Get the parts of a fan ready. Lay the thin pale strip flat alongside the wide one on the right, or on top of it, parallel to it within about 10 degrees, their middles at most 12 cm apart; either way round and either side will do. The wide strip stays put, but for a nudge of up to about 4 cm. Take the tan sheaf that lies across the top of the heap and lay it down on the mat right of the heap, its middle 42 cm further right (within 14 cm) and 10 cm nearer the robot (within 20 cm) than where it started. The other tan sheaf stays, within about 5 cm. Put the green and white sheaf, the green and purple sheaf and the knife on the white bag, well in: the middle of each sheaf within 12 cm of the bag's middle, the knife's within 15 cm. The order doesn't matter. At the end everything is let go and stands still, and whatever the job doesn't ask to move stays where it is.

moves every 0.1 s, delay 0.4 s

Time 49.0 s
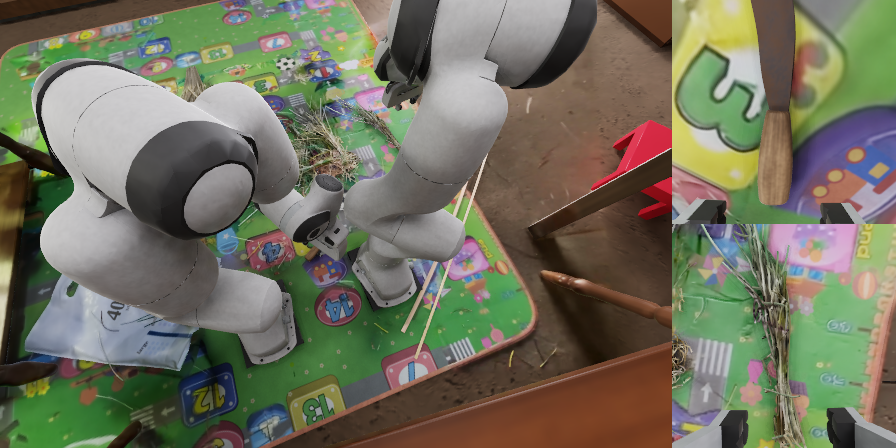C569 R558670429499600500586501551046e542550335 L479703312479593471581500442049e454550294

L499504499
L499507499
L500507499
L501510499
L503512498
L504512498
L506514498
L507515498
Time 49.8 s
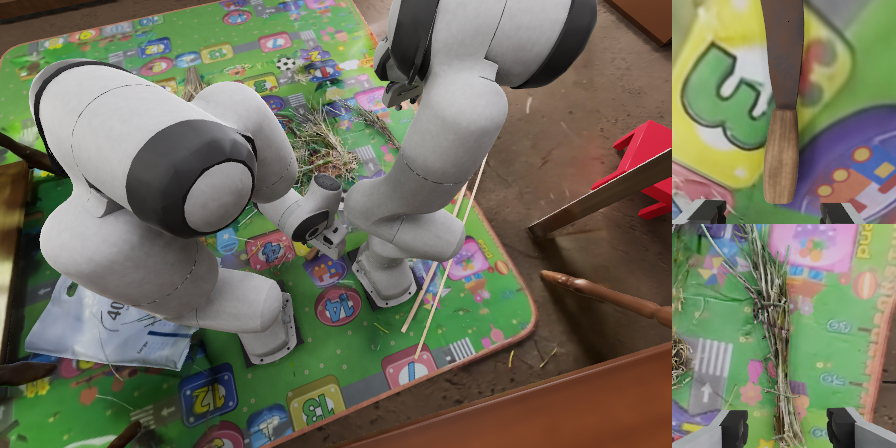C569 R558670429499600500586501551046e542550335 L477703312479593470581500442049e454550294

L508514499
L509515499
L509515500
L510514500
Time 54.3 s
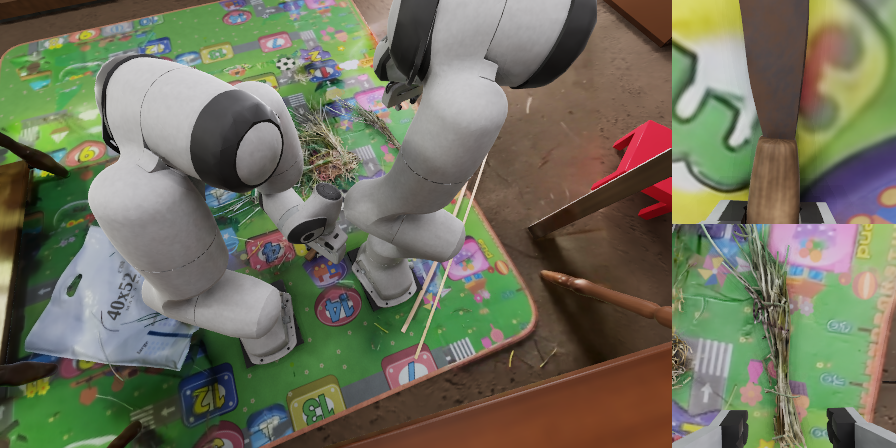C569 R558670429499600500586501551046e542550335 L478713312479593471581500442024e458557308

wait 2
L501484506500498500490
L501469511500496500490
L494449520500493500490
L486435527501492500490
L471441528501490501490
L461453524502489501490
L455467519501487500490
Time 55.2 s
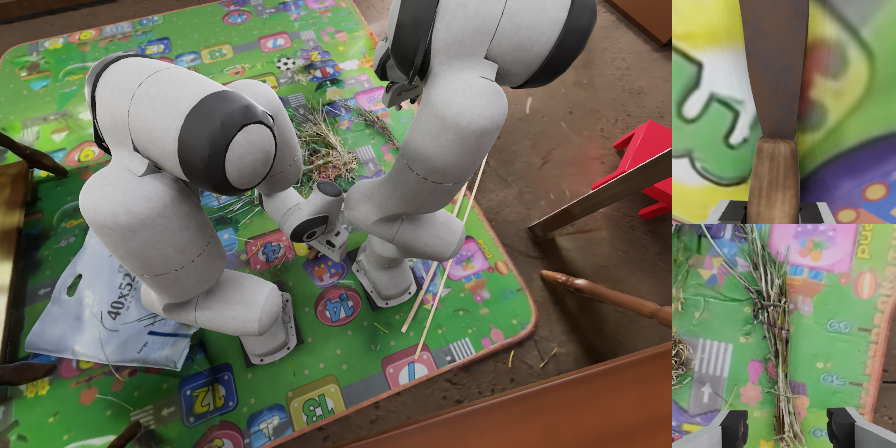C569 R558670429499600500586501551046e542550335 L480709313480593469583499444024e456555304

L467481510500490499490
L466488509499490499490
L465492510499490499490
L460494513498489498490
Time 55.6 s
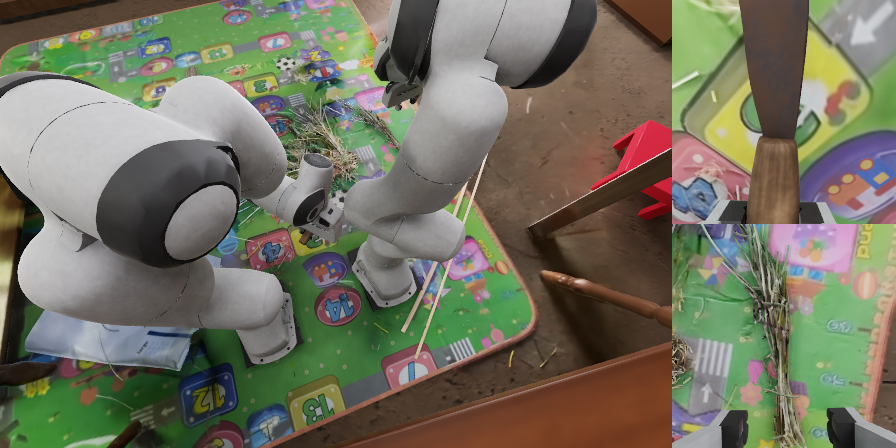C569 R558670429499600500586501551046e542550335 L473694322483593469589501454024e451547285

L467495511498492498490
L464495512498492499490
L463495513499491499490
L458494516499490499490
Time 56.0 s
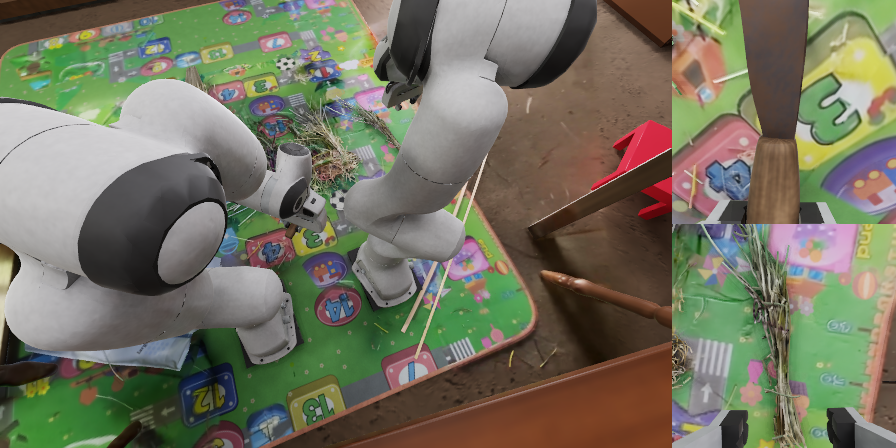C569 R558670429499600500586501551046e542550335 L462691325486594468593502465024e449545279

L466494514499492499490
L465493516498492499490
L463493517498491499490
L458493520498490499490
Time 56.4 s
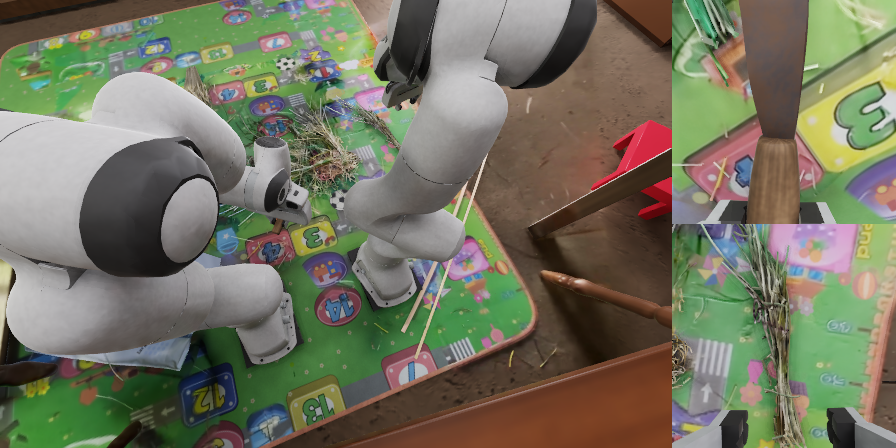C569 R558670429499600500586501551046e542550335 L451690329490594466597501475024e446545279

L466495517498492499490
L464496517498491498490
L463498517498490498490
L457498518497489498490
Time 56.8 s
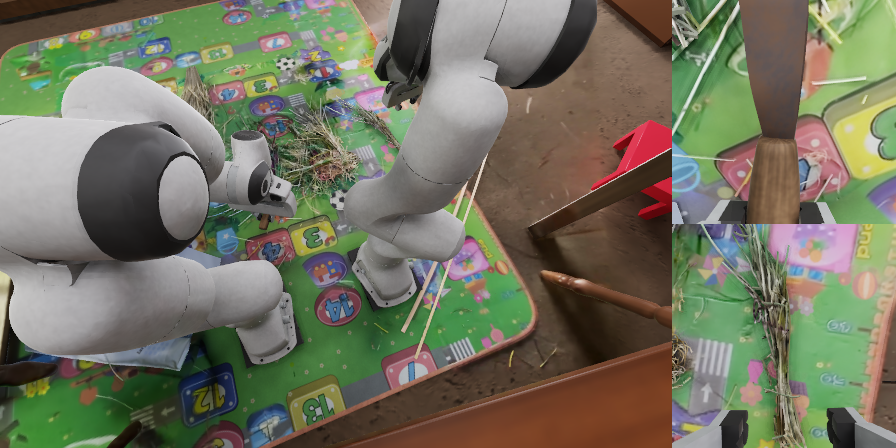C569 R558670429499600500586501551046e542550335 L441688332494594466599501485024e443545279

L465500515497492498490
L462501514497491498490
L460502513497489498490
L455501513497487498490
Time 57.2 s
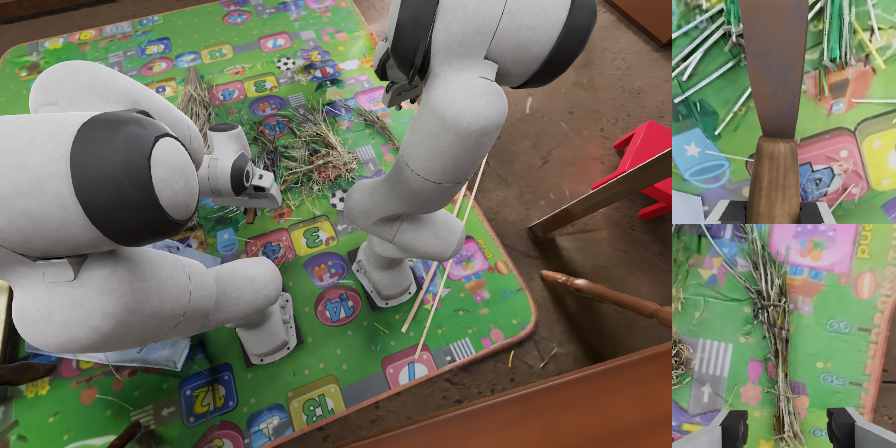C569 R558670429499600500586501551046e542550335 L430686336497594467600502497024e441545280

L462502511497490498490
L460502509497489498490
L458502507497487498490
L455502506497485498490
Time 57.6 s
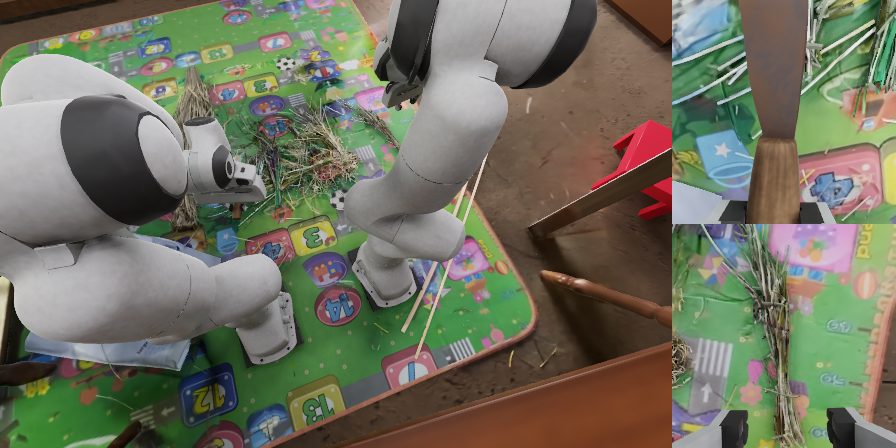C569 R558670429499600500586501551046e542550335 L419685339501594467600501508024e437546282

L451502502497483498490
L450503499497481498490
L456504498498482498490
L458505493498480498490
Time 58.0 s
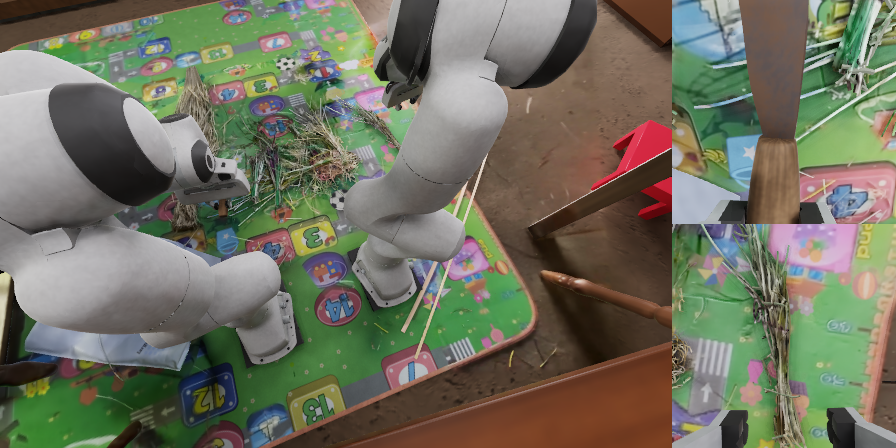C569 R558670429499600500586501551046e542550335 L408684340506594467598501521024e433546284

L460506488498479497490
L466506489498481497490
L467506483498480497490
L468506478498479498490
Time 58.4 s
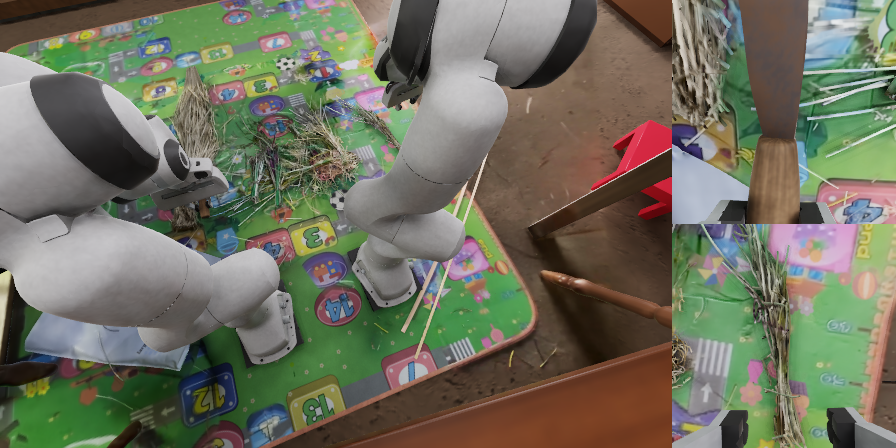C569 R558670429499600500586501551046e542550335 L393683339511594469593501537024e429547286

L473506479498481498490
L474506474498480498490
L475507470499480498490
L478507470499481498490
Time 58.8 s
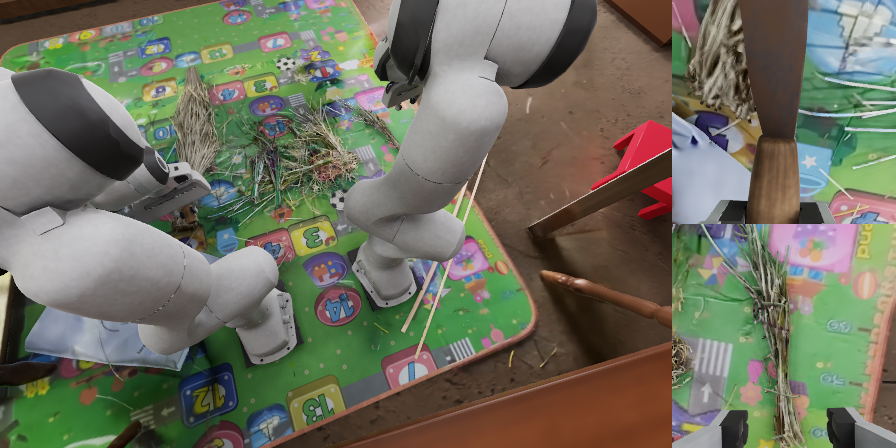C569 R558670429499600500586501551046e542550335 L383684333517594471585501553024e425548286

L478508466499480498490
L478509464499479498490
L480509466500480498490
L479511465500479498490
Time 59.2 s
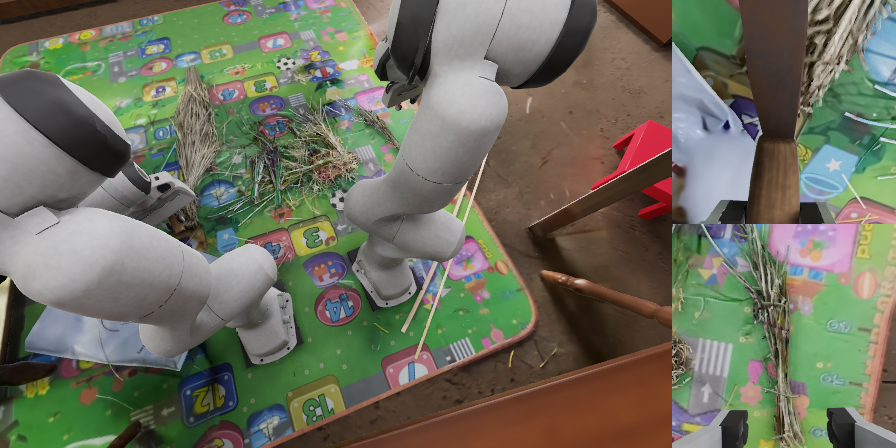C569 R558670429499600500586501551046e542550335 L375684325522594474574501567024e423548284

L478513465500478499490
L481514470500481499490
L482523473500483500490
L482531476500486500490
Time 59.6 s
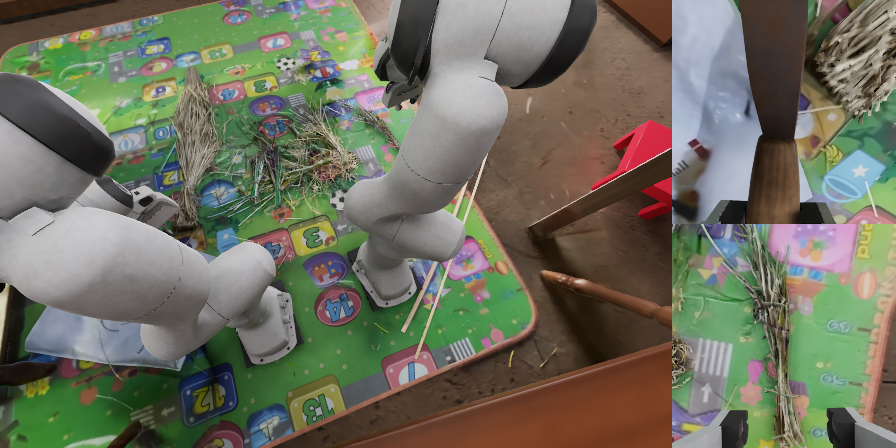C569 R558670429499600500586501551046e542550335 L368685314528594478560500580024e420548282

L486529483499490500490
L489534487499494499490
L490534492500496499490
L489534495
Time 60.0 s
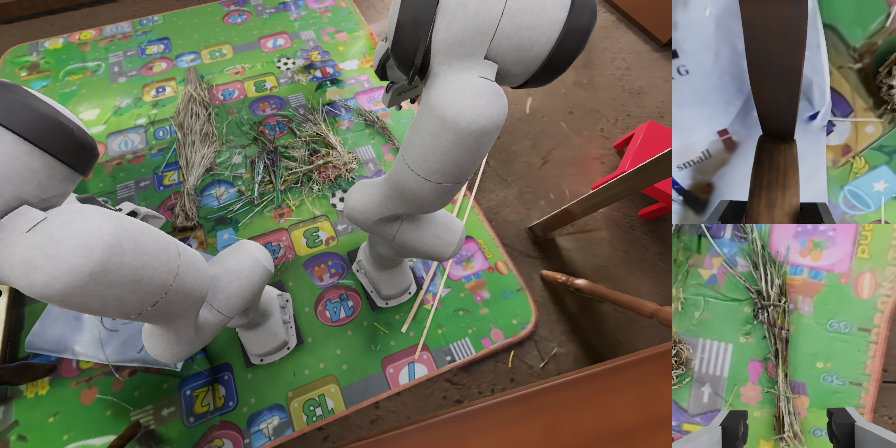C569 R558670429499600500586501551046e542550335 L363688304532594484545500589024e416549281

L489530496
L489527497
L489524499
L490521500
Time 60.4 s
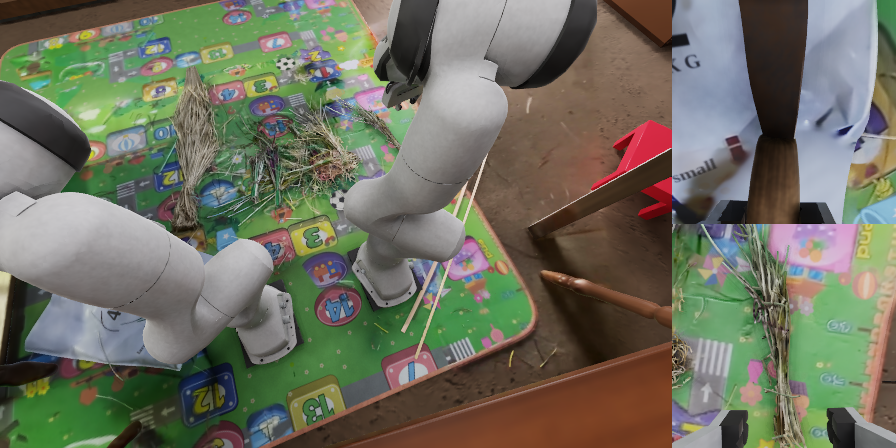C569 R558670429499600500586501551046e542550335 L362695300533593486538501592024e411552284

L491520500501499500490
L491519500
L491518500
L492518500
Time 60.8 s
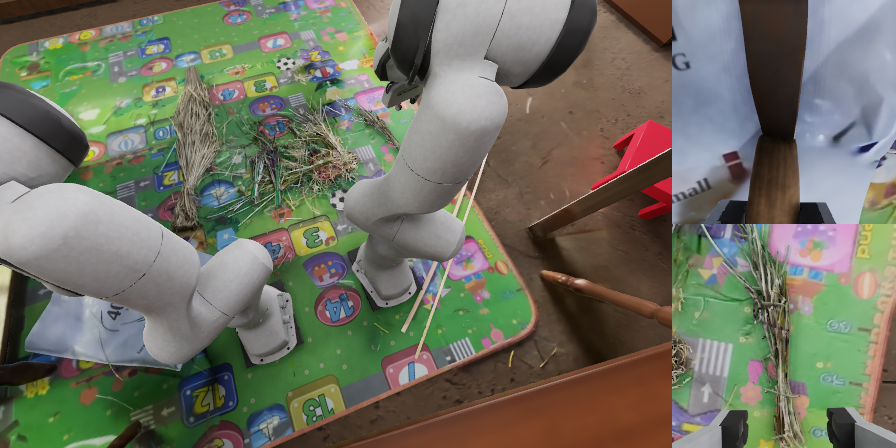C569 R558670429499600500586501551046e542550335 L361701298533593486537501593024e406555288

L492515500
L492513500
L492510501
L493509501
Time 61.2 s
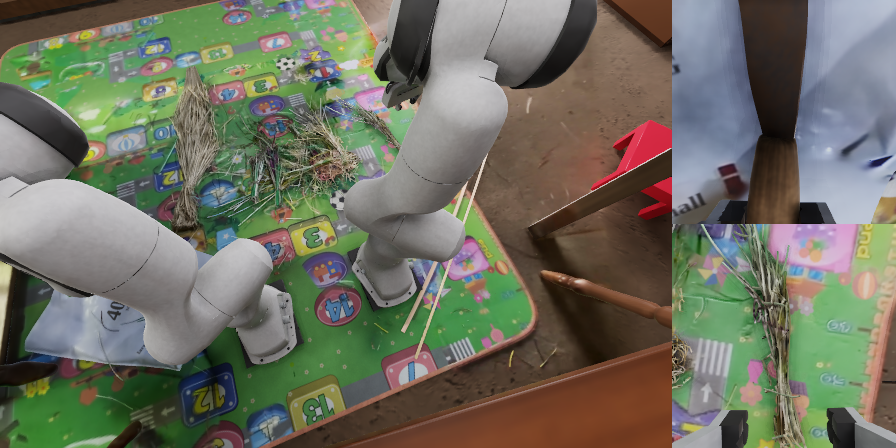C569 R558670429499600500586501551046e542550335 L360704298533593486537501593024e404557290

L493508501
L493508501501500499523
L494507501500500499523
L496506500500500499523
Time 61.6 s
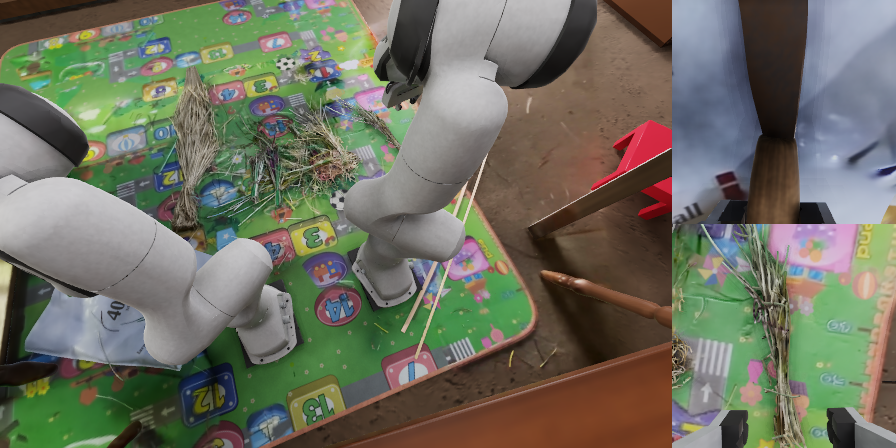C569 R558670429499600500586501551046e542550335 L360706298533593486536501593024e402558291

L498504500
hold
hold
L501498500
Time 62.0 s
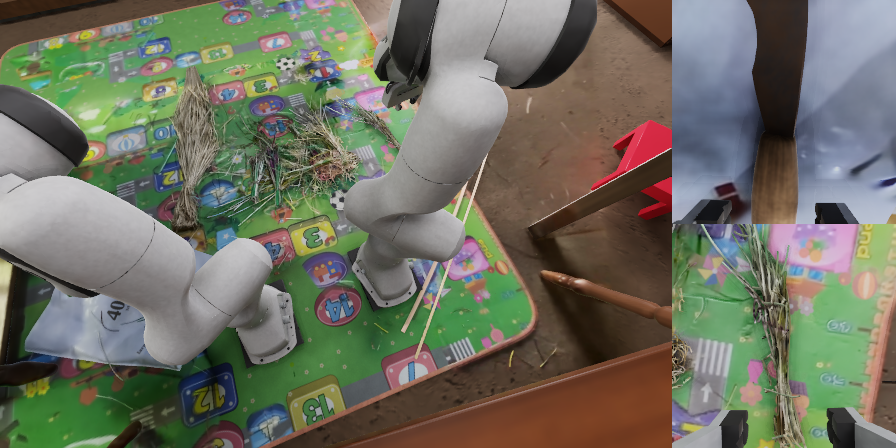C569 R558670429499600500586501551046e542550335 L359707298533593487536500593046e401559292

L501498500
L501498500
L501498500
L501498500
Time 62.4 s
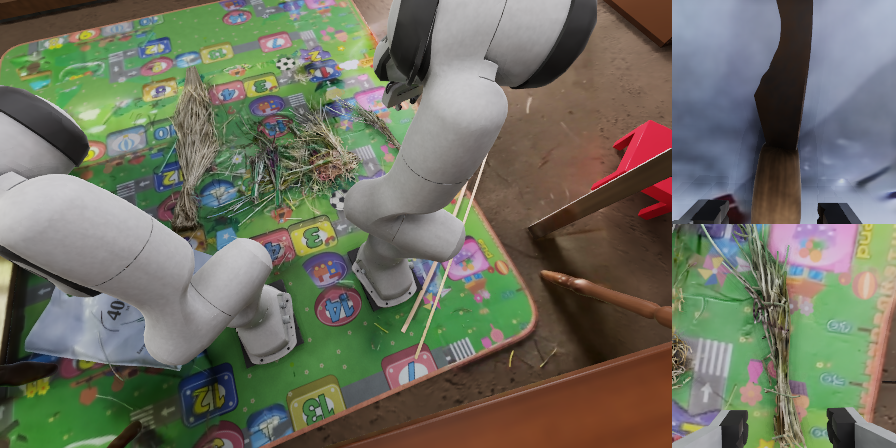C569 R558670429499600500586501551046e542550335 L358708298534593487537500593046e400560293

L501498500
L501498500
L501498500
L501498500
L501498500
L501498500
L501498500
L501498500
L501498500
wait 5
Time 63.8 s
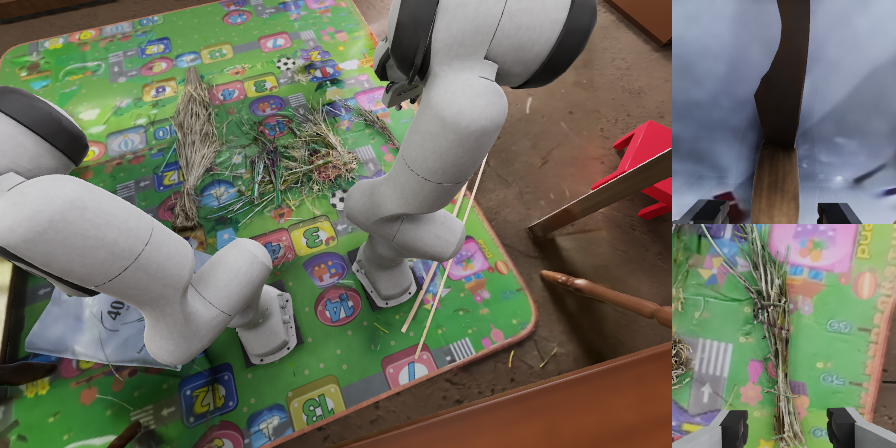C569 R558670429499600500586501551046e542550335 L358708298534593487536500593046e400559292

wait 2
L501484500500501501500
L500468500501502501500
L504450510501506502500
L508438520502510503500
L514448533502512504500
L520462542503512504500
L524478545502512504500
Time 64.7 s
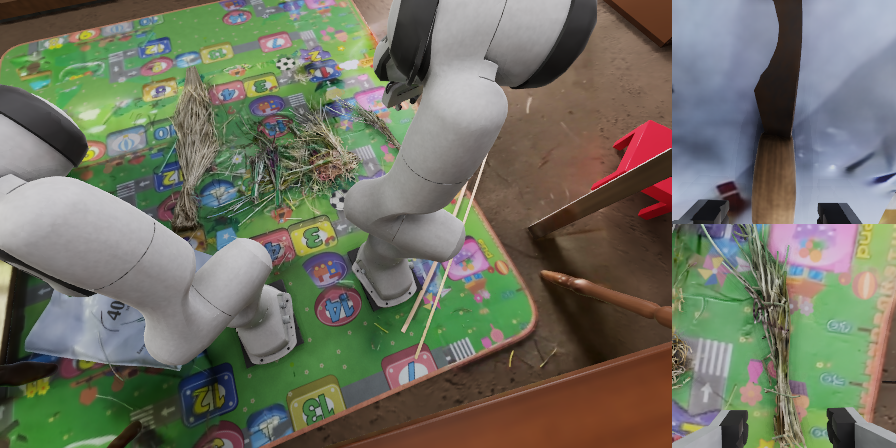C569 R558670429499600500586501551046e542550335 L358704298534593487538499593046e403557290

L519491532500509503500
L518495532500509503500
L516496534500509503500
L516495540501511504500
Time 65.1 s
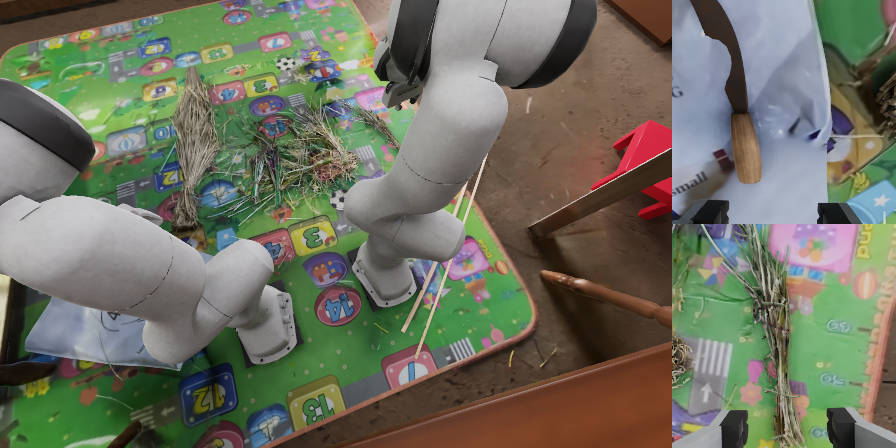C569 R558670429499600500586501551046e542550335 L361689307530595488548495588046e414550283

L513496533501508504500
L513496536502508505500
L513496539502509505500
L515496544503510505500
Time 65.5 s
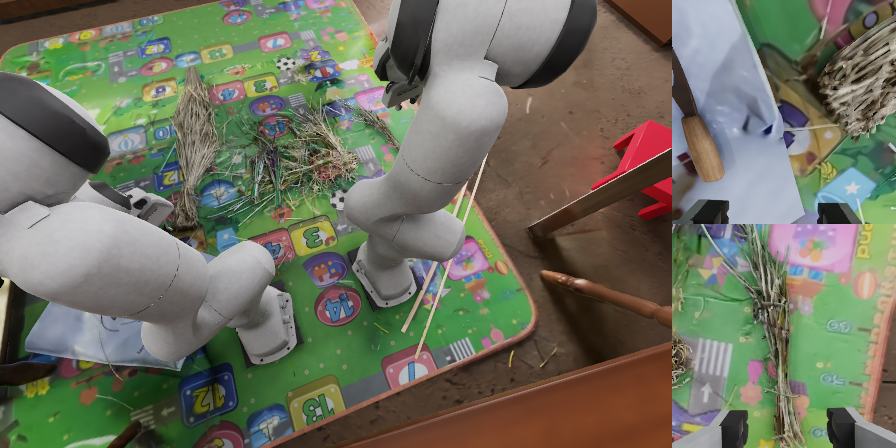C569 R558670429499600500586501551046e542550335 L366687317528595487557494582046e418549283

L512497537502508504500
L513497539503508504500
L515498541503509505500
L518498545504511505500
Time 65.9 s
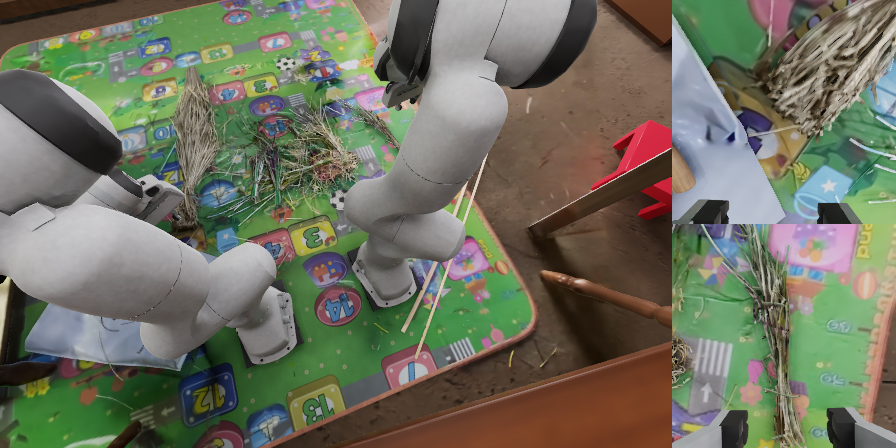C569 R558670429499600500586501551046e542550335 L372685327525596486566494575046e421548284

L515499538503508504500
L518501538503509504500
L520502539504510504500
L524503543504512505500
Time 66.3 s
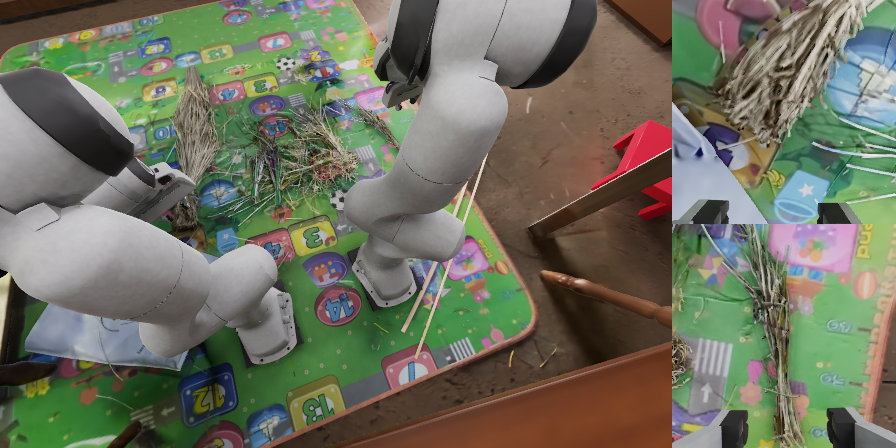C569 R558670429499600500586501551046e542550335 L377684337521597486573494568046e423548286

L519504536503509504500
L522506536504510504500
L524508536504511504500
L529510539504513504500
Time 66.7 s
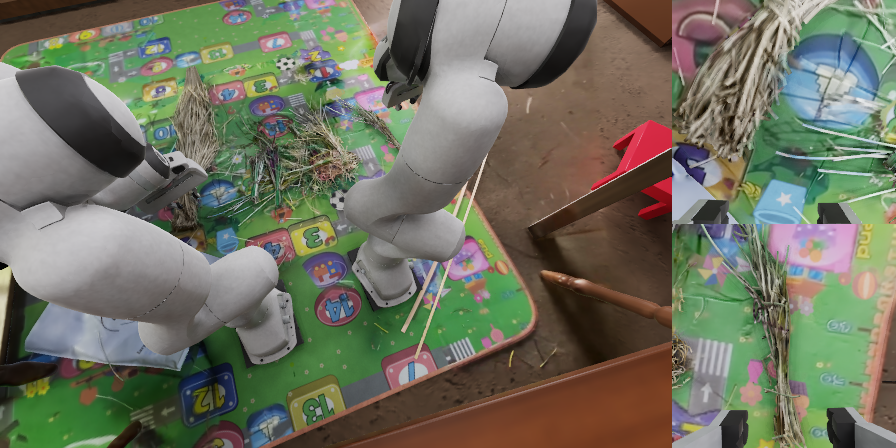C569 R558670429499600500586501551046e542550335 L383683346517598488581494559046e425548288

L523510532503511503500
L525513531503512504500
L527514531504512504500
L532516534504514505500
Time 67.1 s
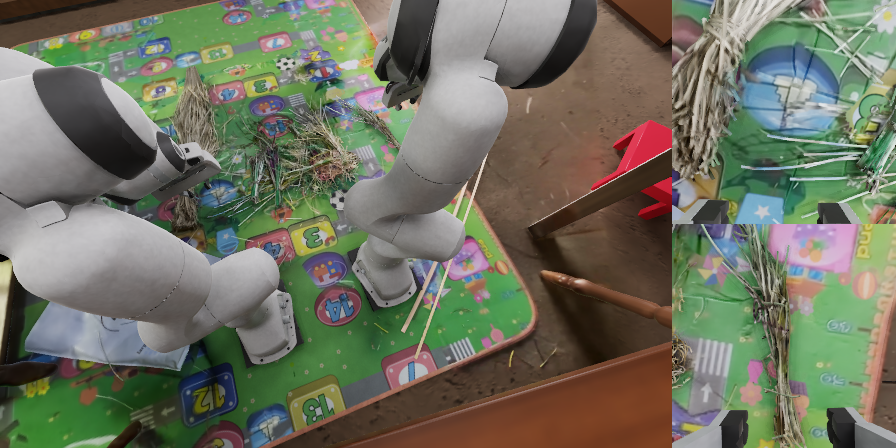C569 R558670429499600500586501551046e542550335 L391683355513599490587494549046e427548289

L527514528503512504500
L529516529503512504500
L530516530504513504500
L535518534505514504500
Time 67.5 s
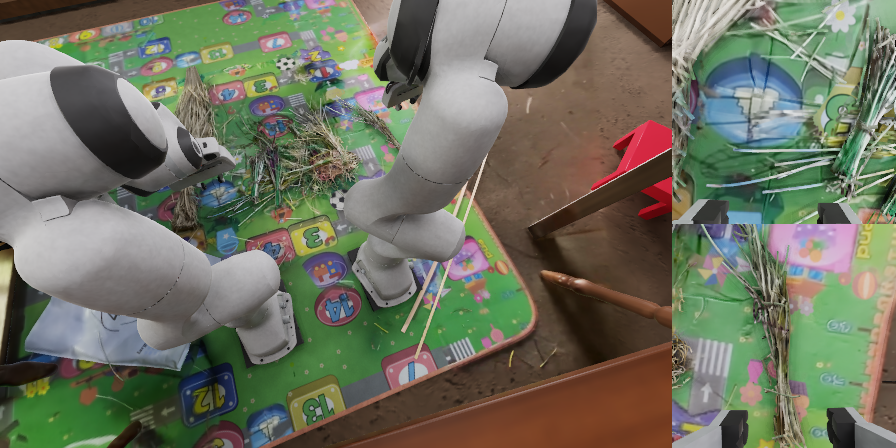C569 R558670429499600500586501551046e542550335 L399684362509599492592495539046e429549292

L528516528503510503500
L526523527503509503500
L522527525503508503500
L520530524503507503500
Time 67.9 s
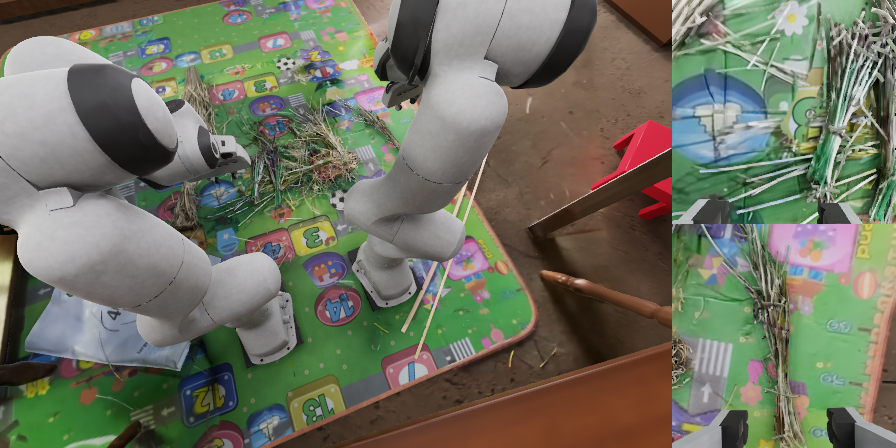C569 R558670429499600500586501551046e542550335 L409686368505600495597496525046e430550295

L520530523502506502500
L516526521502505502500
L512524518502503502500
L509522516
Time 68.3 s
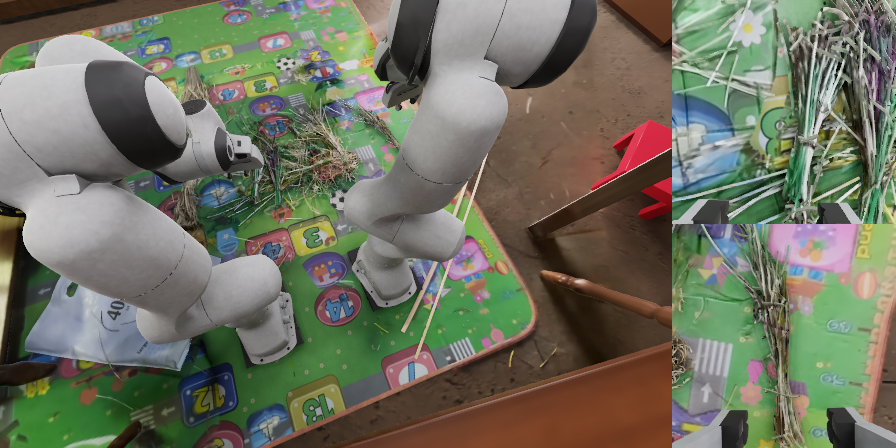C569 R558670429499600500586501551046e542550335 L416690372502600497599498515046e431552300

L506521514
L505520513501501501500
L504519513
L504519512
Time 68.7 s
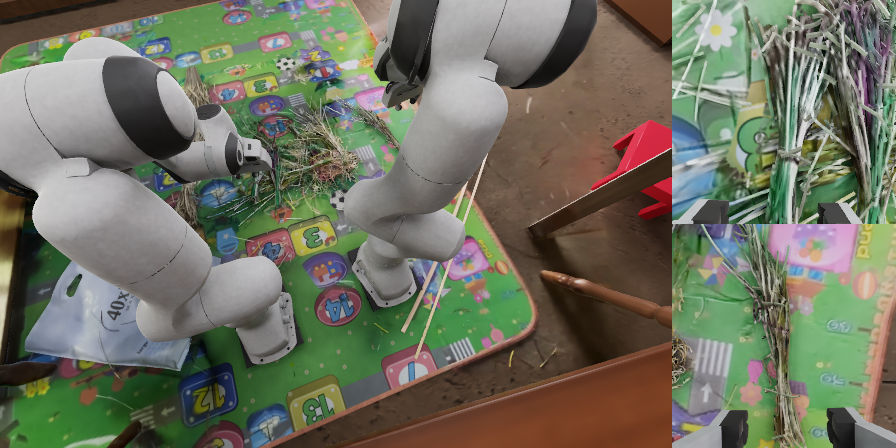C569 R558670429499600500586501551046e542550335 L420695375501600498600499509046e430555306

L505519512
L505517512
L504515511
L503512511
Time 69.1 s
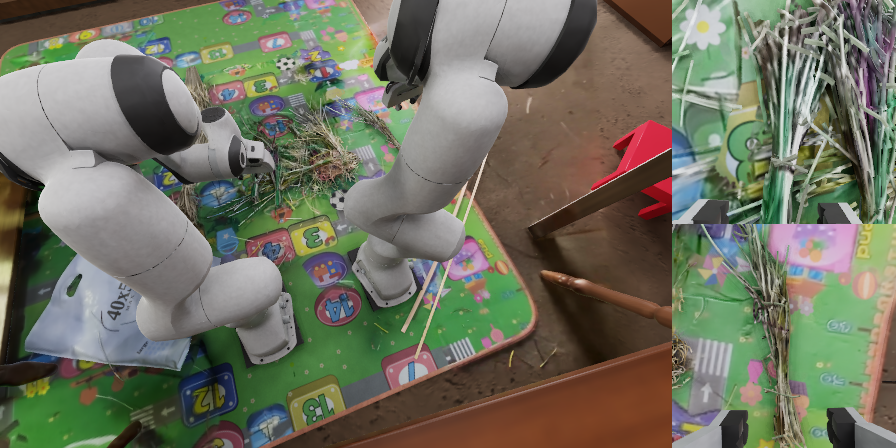C569 R558670429499600500586501551046e542550335 L422698376501600498600499508046e430557309

L502510510
L502509510
L502509509
L502509508
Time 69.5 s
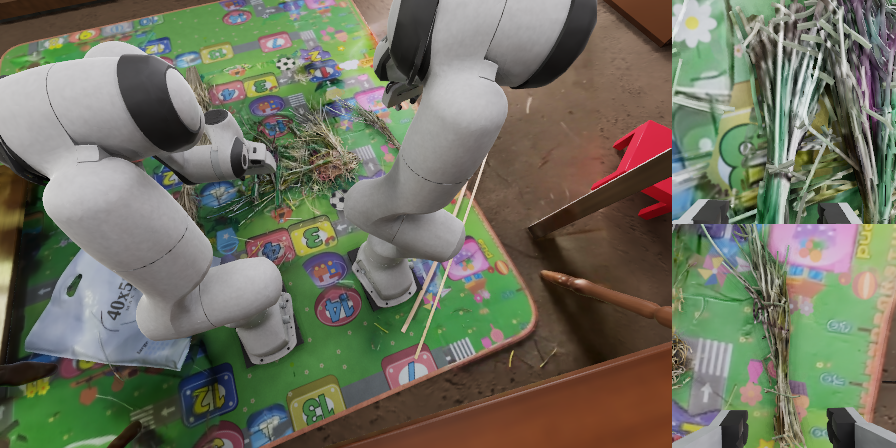C569 R558670429499600500586501551046e542550335 L422701377502600498600499508046e429558311

L502507506
L501504503
hold
hold
